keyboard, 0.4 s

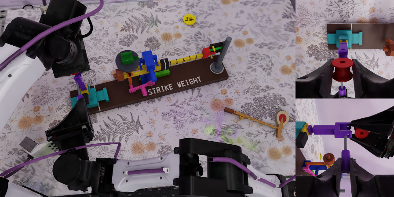R -176 627 273, -30 1 95, -1 -100 1, 14. L -193 600 363, -13 86 49, 96 0 26, 29. Camera 813, -1 91 42, 100 1 0

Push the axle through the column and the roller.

R> r1 x14 L> x29
